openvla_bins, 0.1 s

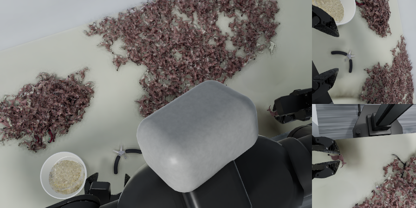R 388 31 1099, -25 23 94, -22 -96 17, 18. L -135 214 1052, 3 -50 87, 100 4 -1, 82. Camera 1162, 0 -18 -98

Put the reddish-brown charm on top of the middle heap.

128 128 128 128 128 128 0 128 129 128 128 128 128 255
